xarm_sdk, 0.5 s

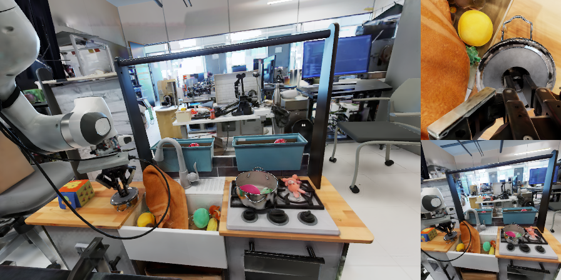R 648 79 55, 1 -1 -100, -45 89 -1, 18. Camera 190 -370 423, 92 19 -35, 16 -98 -11
arm.set_servo_cartesian([647.9, 78.7, 55.3, -179.2, 0.0, -153.3])
arm.set_gripper_position(169)

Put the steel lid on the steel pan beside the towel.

arm.set_servo_cartesian([647.6, 80.2, 54.8, -179.6, -0.1, -153.1])
arm.set_gripper_position(2)
